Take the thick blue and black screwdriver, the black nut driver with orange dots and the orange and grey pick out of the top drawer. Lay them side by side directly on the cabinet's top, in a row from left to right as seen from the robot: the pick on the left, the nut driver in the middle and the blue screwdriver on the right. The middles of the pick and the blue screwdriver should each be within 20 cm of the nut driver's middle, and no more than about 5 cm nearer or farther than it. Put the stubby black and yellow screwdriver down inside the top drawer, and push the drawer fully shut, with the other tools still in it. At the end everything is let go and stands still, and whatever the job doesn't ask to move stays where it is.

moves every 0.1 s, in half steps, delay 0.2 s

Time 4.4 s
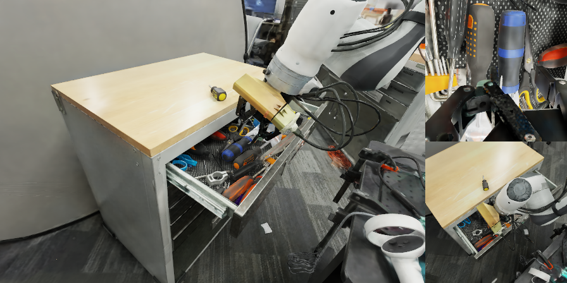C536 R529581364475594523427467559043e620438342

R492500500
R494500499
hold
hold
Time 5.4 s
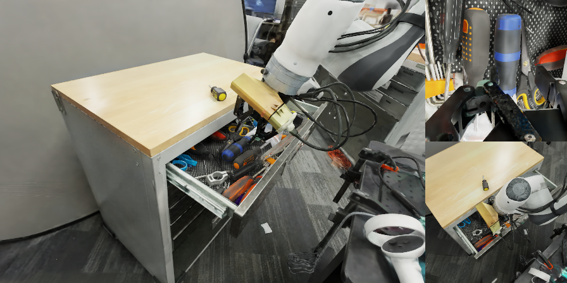C536 R528581365474594522428466560043e618439342

R485544505
R485540505498500498500
R484536507
R487526504
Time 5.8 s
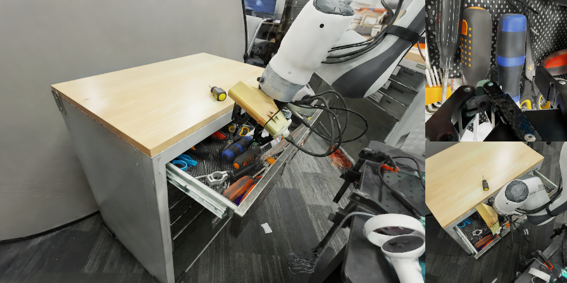C536 R527587366475594522428467560043e613441341

R489522506
R493522505
R493522503
R493526503e471516482
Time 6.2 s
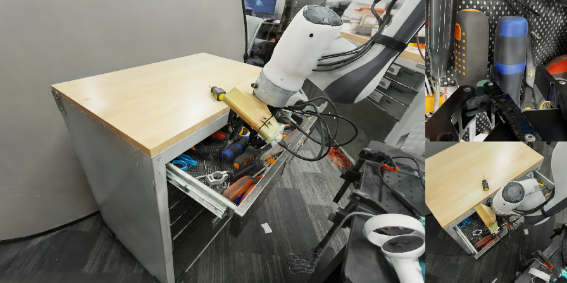C536 R525589367475594522427467560043e609444340

R491530504e465520481
R491532504
R493532503499494496500
R494532501499492496500
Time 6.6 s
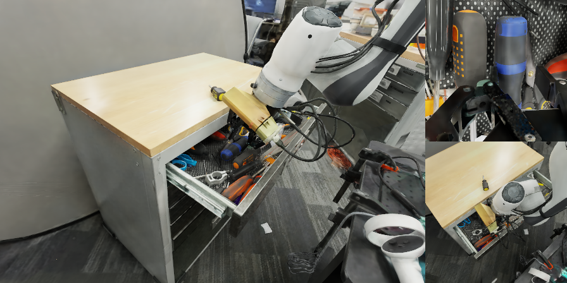C536 R524589367474594522430466563043e608444338

R496532501499490496500e473520501
R496532501499492496500e474520499
R498530500499492496500
R500524498501490496500
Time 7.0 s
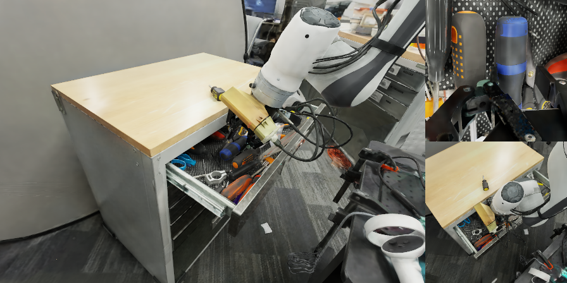C536 R524591368474594522430466563043e606445337

R502512498500492498500
R504504499
R507498497
R507498497
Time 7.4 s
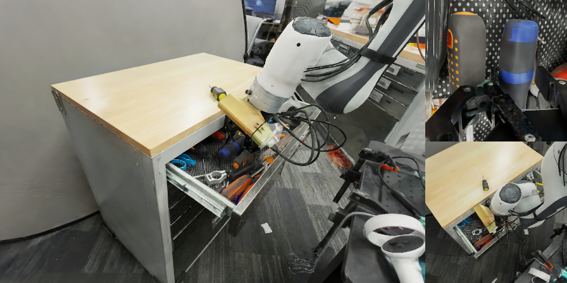C536 R523594368475594521427467560043e603447337

R507498497
R507498497
R507498497
R507498497
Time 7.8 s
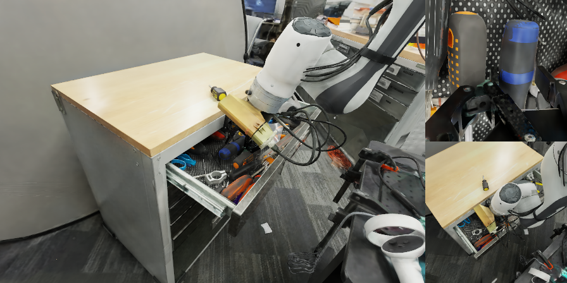C536 R523594368474594521427467560043e603447337

R507498497
R507498497
R507498497
R507498497500500498460
R506498499500500498460
R504496501500500498460
R499498504500500498464
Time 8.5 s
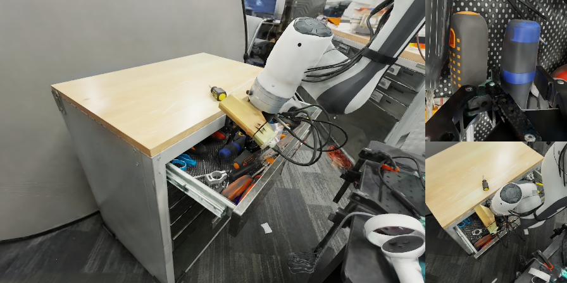C536 R524594367475595520427468560036e604447337

R499498504500500498464
R499498504502500500464
R499498504
R499498504
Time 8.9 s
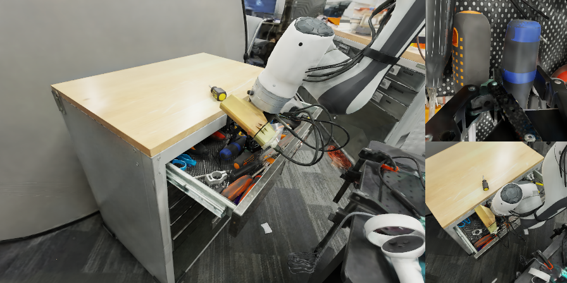C536 R524594367475595520427468560036e604447337

R499498504
R499498504
R494488497495502505490
R488478488488502510490
R475468469483502515490
R464458453478502518490e529484520
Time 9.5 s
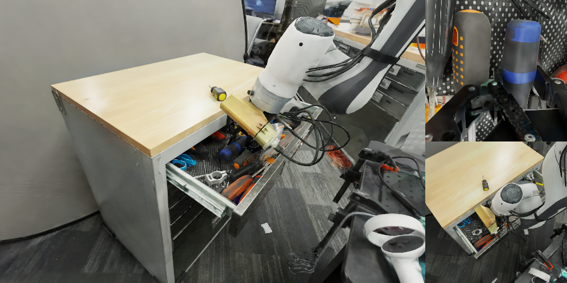C536 R524594367475595519427468560036e605446338

R451450436478500520490
R443448424480498519490
R454456442487498516490
R466434453490492508490
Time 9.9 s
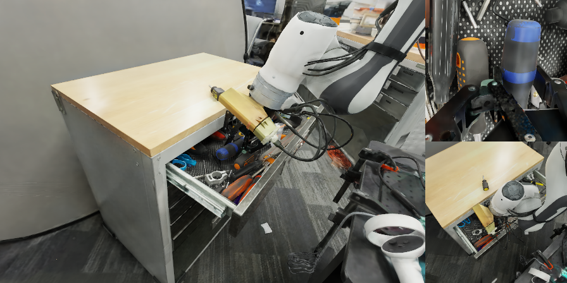C536 R519590358469594510429470564036e607445341

R475410461494488501490
R487380473498478491490
R494356487503468486490
R499366504505458483490
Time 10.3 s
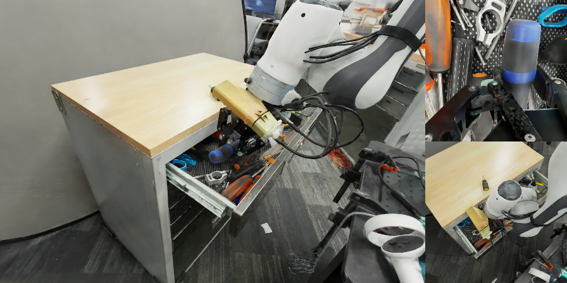C536 R515581349469595504426473561036e614441342

R499386514505452483490
R494412521503454484490
R484428521501456486490e519488487
R479448516497470493490e505496495
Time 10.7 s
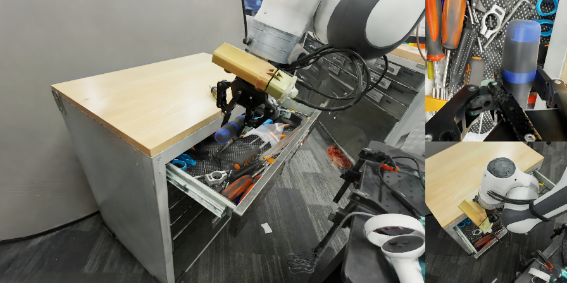C536 R517565350479598502412480543036e624435340

R474464507496482499490
R475474501495492503490
R478480500495496503490
R478480500
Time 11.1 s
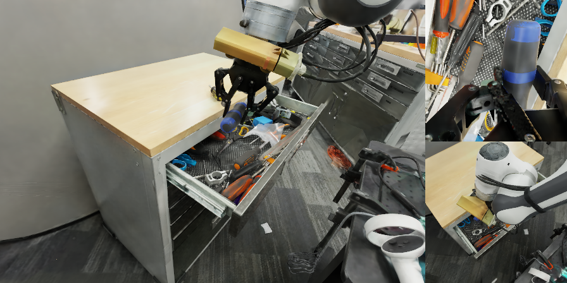C536 R518561352484599500406485531036e626434339

R476480499
R478482500
R484488499
R492494499
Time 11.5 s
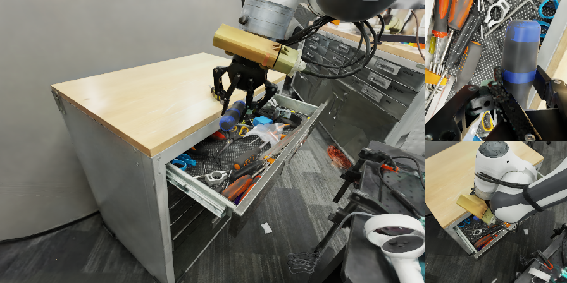C536 R516559352483599499406484531036e626434339

hold
hold
R500504500
R500504502
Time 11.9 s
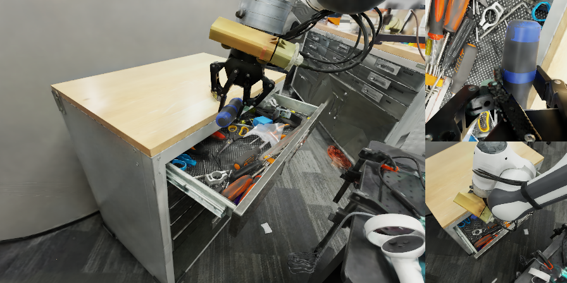C536 R515558352482598498406484531036e626434339

R500504502
hold
hold
hold
hold
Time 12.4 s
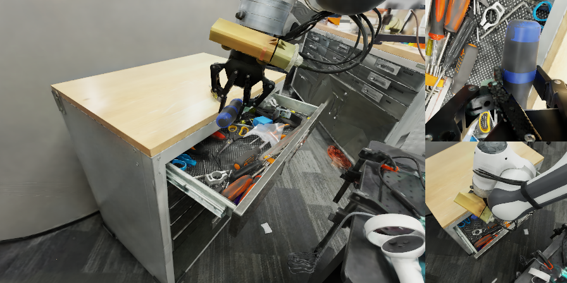C536 R515559352483598498406484531036e626434339

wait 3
R492496509504488499490
R484490519507478495490
R476484530512466492490
R468480539512458490490
R461482544512452490490
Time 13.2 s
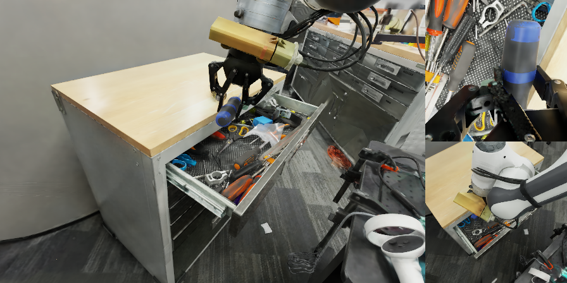C536 R513557353484599499404485522036e625435340

R459486545510450490490
R457494545508450489490
R457498545506448489490
R455504544504448491490
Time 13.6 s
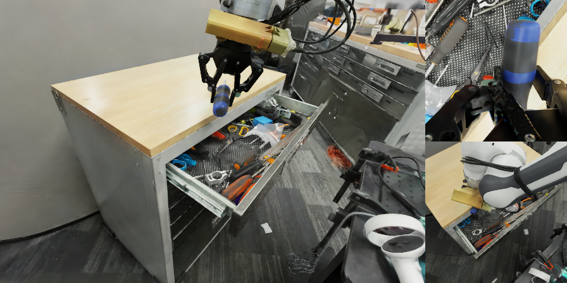C536 R508553360488599502401488497036e623438345

R453508542503446493490
R453510542501446492490
R452512540501446492490
R452512538502446490490
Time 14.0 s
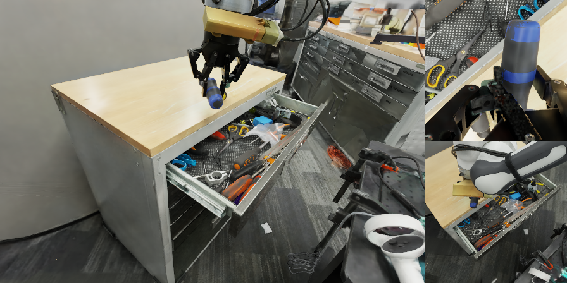C536 R503553367491600501405492471036e618443352

R448510537502446490490
R449510535501446492490
R447510535503446493490e445556520
R449514535503446493490e444558516
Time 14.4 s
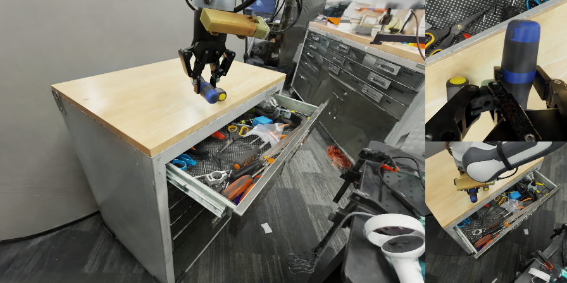C536 R498554374495600499416495446036e614450359

R451516535503448493490
R461514523505462493490
R468524516505474495490
R476532510505482495490
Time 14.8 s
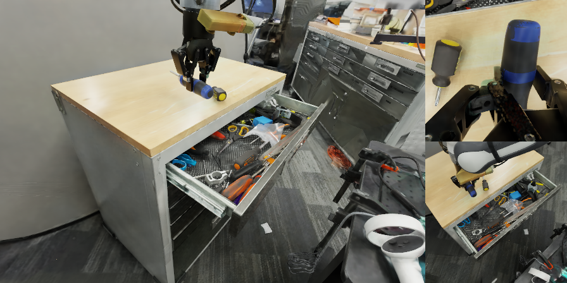C536 R493555379498600498432497427036e609456362

R481534505505486495490
R485532503505488495490
R487522502507492497490
R490518500507494497490
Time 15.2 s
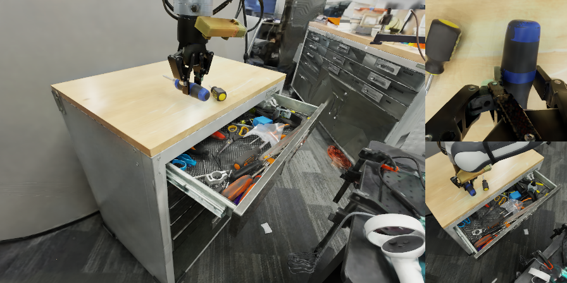C536 R490559381499600497437497422036e606461364

R492518499507496497490
R492520499507496497490
R492522499507496497490
R490518498508496500490
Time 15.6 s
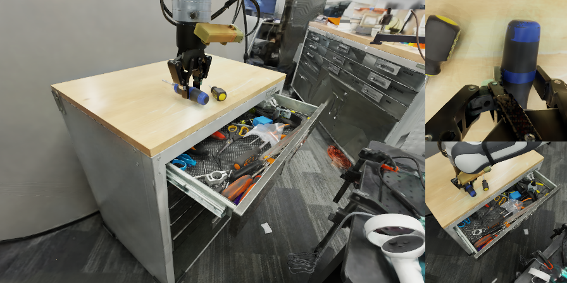C536 R490561381499600497438497422036e605462365

R490514498508496500490
R488508498508496500490
R488504498508498501490
R488504498508498501490
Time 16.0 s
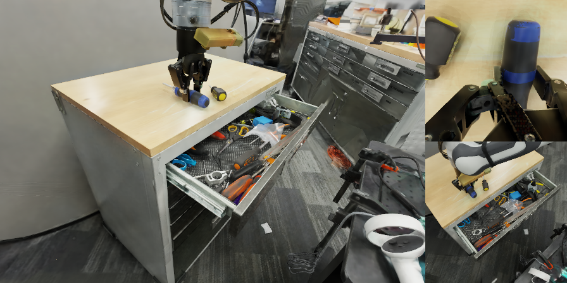C536 R491563381500600497438498421036e604463365

R488504498508498501490
R490504498506498501490
R494504499
R500504500
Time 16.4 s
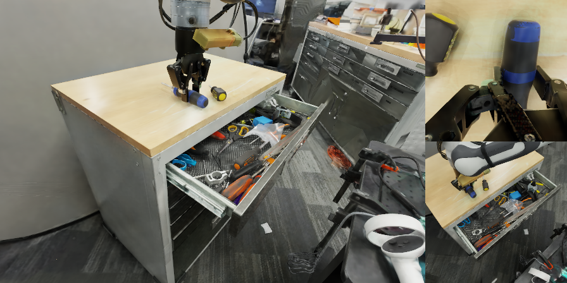C536 R489563381500600499439499421036e603463364

R502504500
R504504501
R504504501
R504504501
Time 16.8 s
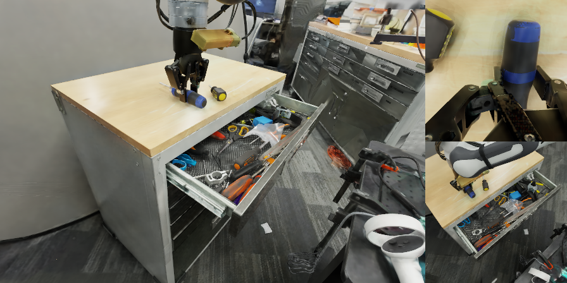C536 R488563381499600500439499420036e603463364

R504504501
R504504501
R506504499
R506504499
R506504499500500498516
R506504499500500498516
R506504499500502498516
R502500498500500500510
R496492497
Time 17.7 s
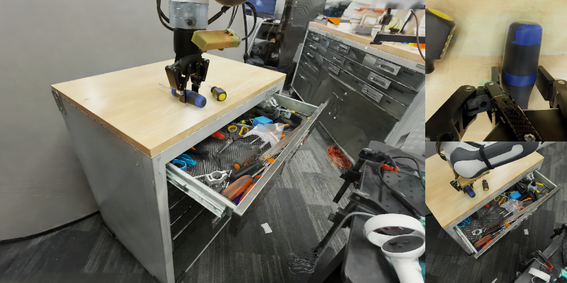C536 R490565381500600500439500421050e603463364

R494488497
R494488497
R496490497
R496492497
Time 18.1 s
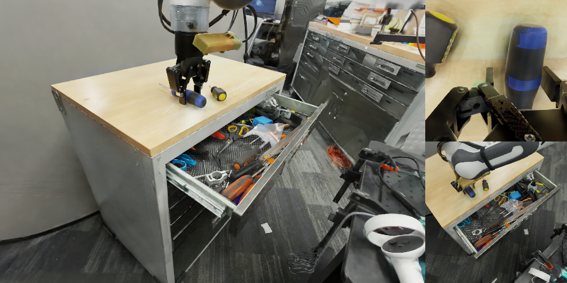C536 R490565381500600500439500420052e603463364

R498494500
hold
hold
R504472501500502498500
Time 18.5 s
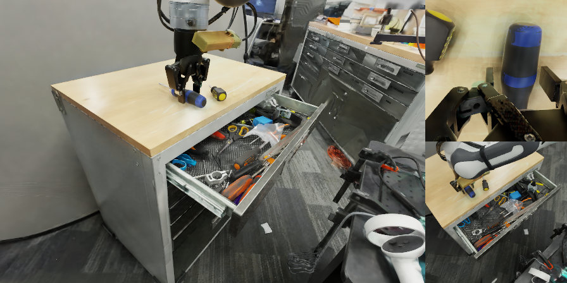C536 R489564381499600500440500420052e603463363

R504444499
R527436489499518496485
R549438479499534496485
R569460466497544493488
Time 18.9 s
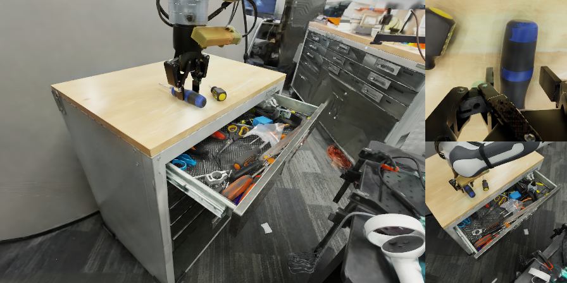C536 R488559381499600501438500422049e604461362

R587482459498550491500
R594496457498552491500
R594502455497554493500
R592502456497554495500
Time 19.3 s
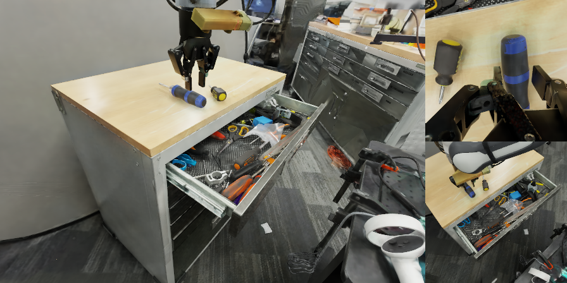C536 R496553377502600501421503438037e609454359

R591502458499554496500
R589500458499554496500
R589500458500554498500
R587500459500554498500e551440434
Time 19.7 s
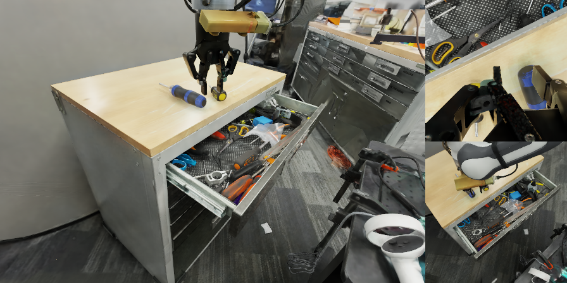C536 R507554371506600499408505462037e615446354

R585500459500554498500
R580506464500556498500
R575510469500556498500
R566520474500556498500
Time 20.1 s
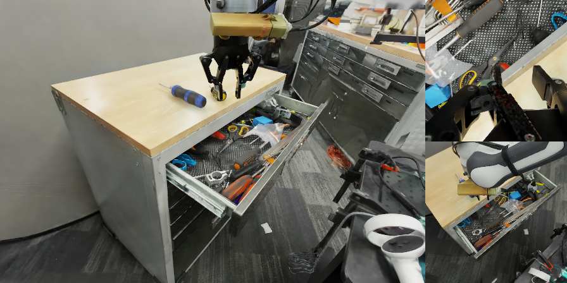C536 R518554365508600498401508487037e620440348

R559528479500556498500
R548538483500556498500
R540546483500556498500
R529556485498556498500
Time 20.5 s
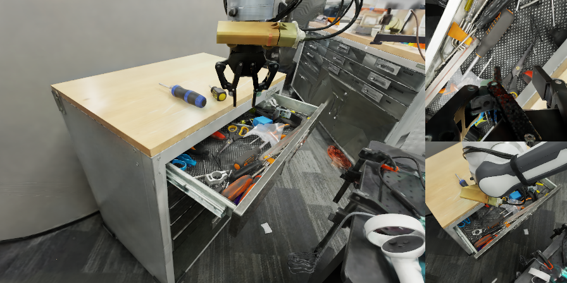C536 R526558361510599497402510515037e623437343

R519564485498556498500
R509570485498554500500
R501572486496550499500
R498564487496540499500
